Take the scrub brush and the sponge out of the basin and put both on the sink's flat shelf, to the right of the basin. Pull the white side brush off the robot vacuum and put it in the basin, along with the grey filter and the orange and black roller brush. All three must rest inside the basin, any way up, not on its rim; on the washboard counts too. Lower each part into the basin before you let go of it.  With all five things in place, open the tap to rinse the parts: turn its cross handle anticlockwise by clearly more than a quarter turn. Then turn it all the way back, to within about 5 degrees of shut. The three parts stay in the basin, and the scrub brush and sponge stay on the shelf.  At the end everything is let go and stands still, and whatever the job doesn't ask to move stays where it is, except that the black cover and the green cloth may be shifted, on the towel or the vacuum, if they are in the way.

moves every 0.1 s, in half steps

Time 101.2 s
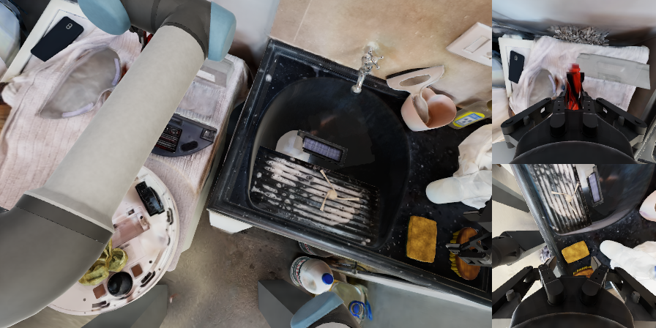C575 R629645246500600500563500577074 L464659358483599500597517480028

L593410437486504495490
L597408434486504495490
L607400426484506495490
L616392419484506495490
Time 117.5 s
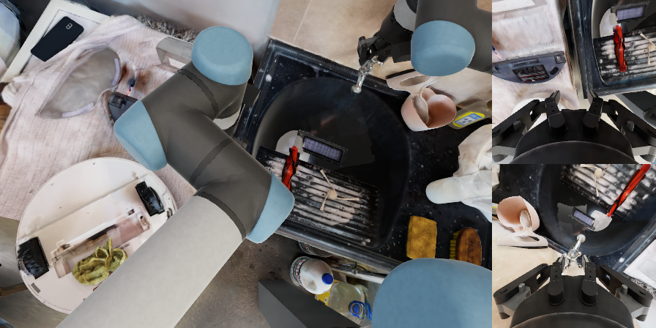C575 R592644345508599506401509492037 L499652290495599487587498451060

R500498500517678511500
R500498500517686511500
R500498500517690511500
R500498500517696513500
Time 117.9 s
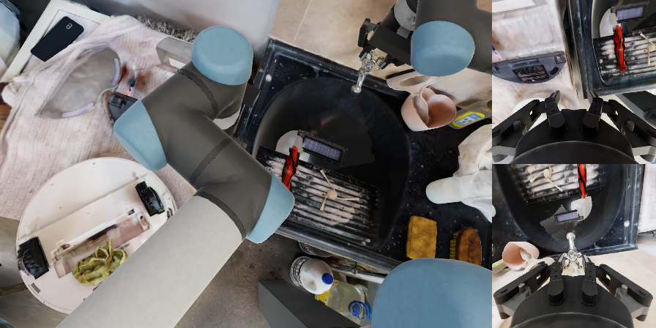C575 R593644345508599506414504550037 L499652290495599487587498451060

R500498500517702513500
R500498500517704513500
R500498500517704513500
R500498500517686511500
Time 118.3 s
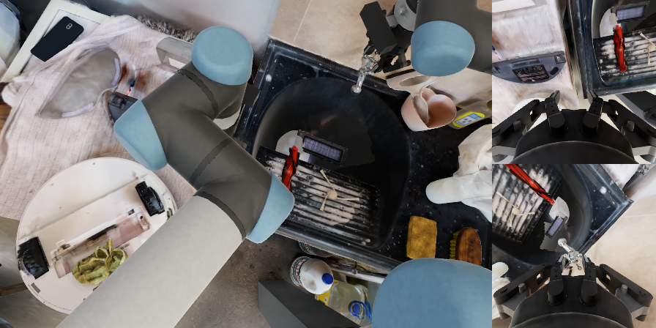C575 R593644345508599506475496597037 L499652290495599487587498451060

R500498500515668511500
R500498500513640509500
R500498500511614507500
R500498500506574504500
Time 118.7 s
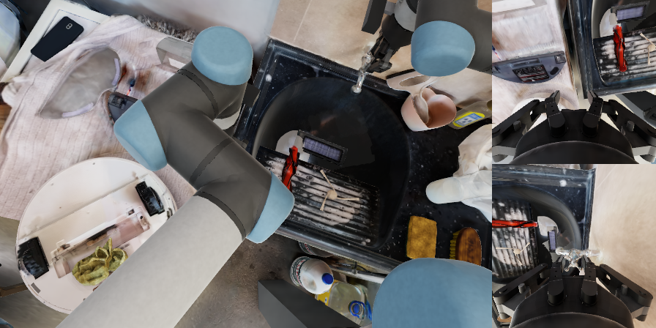C575 R593644345508599506535491593037 L499652290495599487587498451060

R500498500504544502500
R500498500502522500500
R500498500502510500500
hold
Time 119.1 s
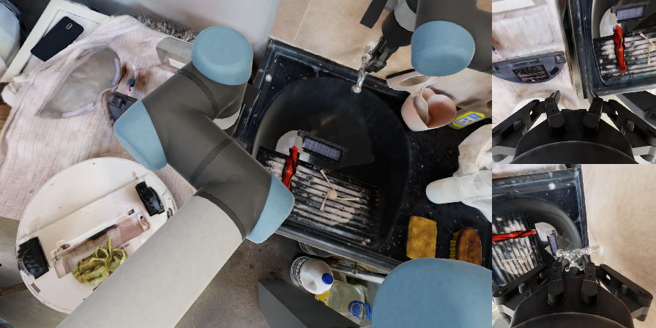C575 R593644345508599506548491587037 L499652290495599487587498451060

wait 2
R498496502
R498496502
R498496502
R498496502502500500523
